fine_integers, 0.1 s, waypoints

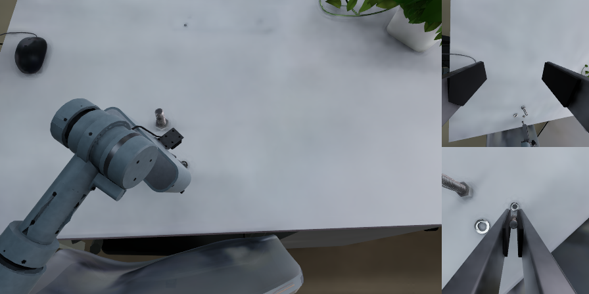R 598 -99 70, 27 13 -95, 42 -91 0, 8. L 463 419 226, 33 1 -94, 94 0 33, 88. Camera 583 -315 631, 20 35 -91, 93 -36 6
59759,-9925,7035,-29657,-6535,-4570,824,46292,41884,22598,20375,20434,3568,8769

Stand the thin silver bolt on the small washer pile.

61344,-9186,5803,-29528,-6692,-4647,0,46293,41885,22598,20375,20434,3568,8769
